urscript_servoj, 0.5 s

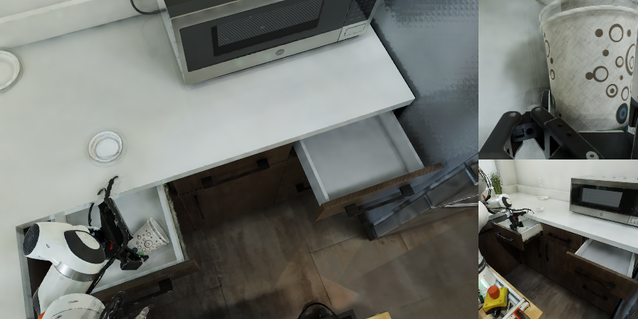R joints 71 54 -32 -96 9 123 -73, 464 328 -134, -4 -49 -87, -93 -31 22, 75. Camera 213 95 982, 37 -10 -92, -26 -96 0
servoj([1.2373, 0.9419, -0.5619, -1.6826, 0.1541, 2.1420, -1.2681])
rq_move(40)

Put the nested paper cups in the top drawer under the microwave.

servoj([1.2387, 0.9442, -0.5730, -1.6773, 0.1513, 2.1345, -1.2708])
rq_move(44)
